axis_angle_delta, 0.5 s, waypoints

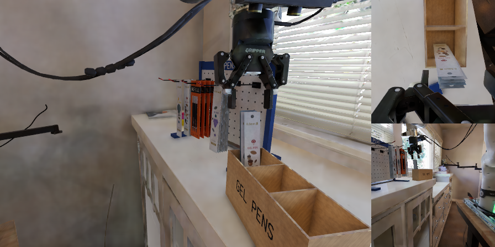R 518 -266 198, -11 -12 -99, -82 57 2, 71. Camera 163 -463 272, 66 70 -27, 73 -68 0

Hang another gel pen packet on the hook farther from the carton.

position: -0.5 -0.9 -2.0; rotation: -0.89 -0.04 0.46 2.4; gripper: 7.0
